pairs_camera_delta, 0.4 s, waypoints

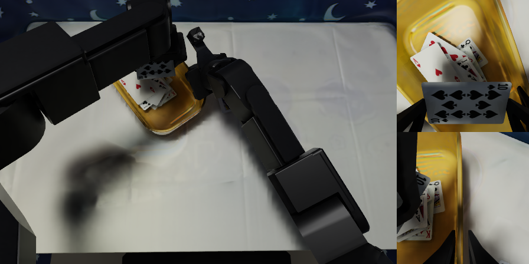R -13 -138 760, -47 -21 86, 80 -51 31, 13. L -97 -151 714, -7 35 93, 98 -13 12, 85. Camera 734, 0 -32 -95

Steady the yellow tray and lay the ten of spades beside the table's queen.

R: position x=+13 y=+15 z=-48 rotation rx=+3.1 ry=+1.1 rz=+2.8 grip=+22 | L: position x=+11 y=-2 z=-5 rotation rx=+1.8 ry=+2.1 rz=+5.1 grip=-5
